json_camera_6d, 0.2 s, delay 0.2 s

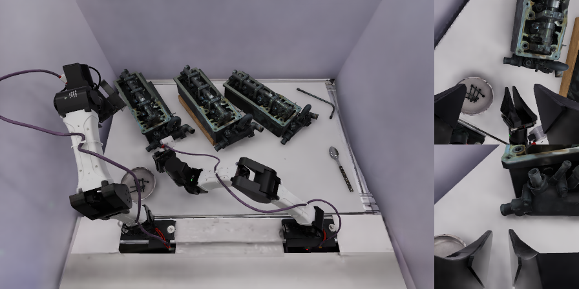R -248 43 984, -65 -59 49, 76 -42 50, 22. L -365 -97 807, -26 -8 96, 75 -65 14, 86. Camera 963, -1 -49 -87
{"right": {"position": [-0.248, 0.043, 0.984], "rotation": [0.083, -0.691, -0.718, 0.758, -0.425, 0.496], "gripper": 0.022}, "left": {"position": [-0.365, -0.097, 0.807], "rotation": [-0.614, -0.756, -0.228, 0.746, -0.650, 0.144], "gripper": 0.086}}

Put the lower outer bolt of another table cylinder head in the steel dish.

{"right": {"position": [-0.234, 0.026, 1.020], "rotation": [0.225, -0.702, -0.675, 0.801, -0.261, 0.538], "gripper": 0.022}, "left": {"position": [-0.365, -0.097, 0.807], "rotation": [-0.613, -0.757, -0.228, 0.747, -0.648, 0.145], "gripper": 0.086}}
